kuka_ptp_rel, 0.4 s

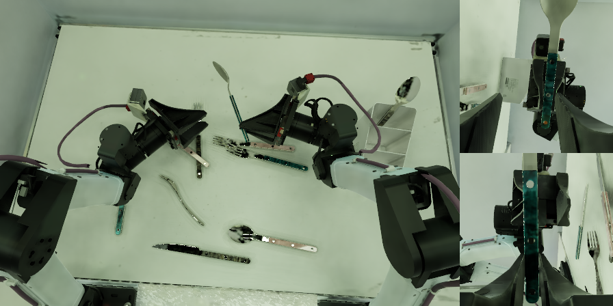R joints 16 124 58 63 -56 88, 402 -24 142, 31 95 -3, -1 -3 -100, 12. L joints -14 117 40 71 30 -89, 418 86 119, 72 -69 -9, 10 -2 99, 48. Camera 157 -4 749, 28 2 -96, 6 -100 -1

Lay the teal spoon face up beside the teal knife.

R: PTP_REL {A1 2.52, A2 -0.10, A3 0.44, A4 -0.86, A5 2.50, A6 -0.24}
R: GRIP(0.0)
L: PTP_REL {A1 -1.76, A2 1.17, A3 2.60, A4 -1.64, A5 -1.59, A6 0.22}
L: GRIP(49.0)
